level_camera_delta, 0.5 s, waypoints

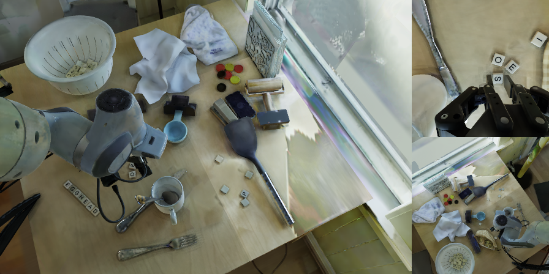R -176 872 345, 0 100 -1, -50 1 86, 27. Camera 897, 1 89 45, 100 -1 0

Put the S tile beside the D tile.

R503510505502500499501
